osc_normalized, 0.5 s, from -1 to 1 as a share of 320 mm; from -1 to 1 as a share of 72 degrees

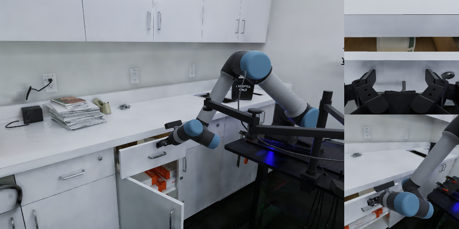R 358 590 -76, 81 -4 -59, -5 -100 0, 85. Camera -559 1314 457, 73 -62 -30, -64 -76 1

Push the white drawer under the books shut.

[0.077, -0.003, -0.006, 0.000, 0.000, 0.000, -0.99]
